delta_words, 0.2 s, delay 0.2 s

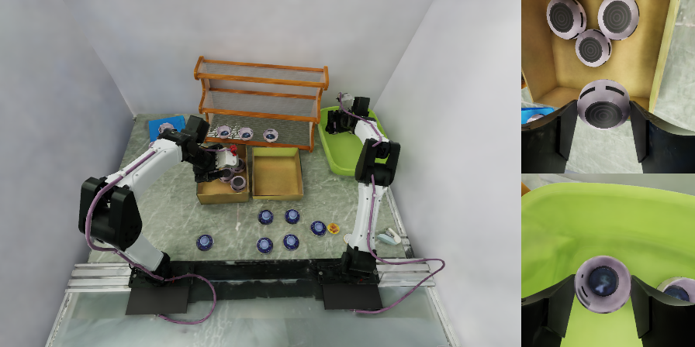R 363 818 773, -24 63 74, 95 0 30, 64. L -165 728 459, 38 90 22, 9 20 -98, 64. Camera 854, 2 85 53, 100 -2 0

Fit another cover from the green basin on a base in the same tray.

R left 7 up 71 near 26 tipnear 2 cw 1 tipleft 2 close 14 L down 64 away 2 tipnear 8 tipleft 3 close 14
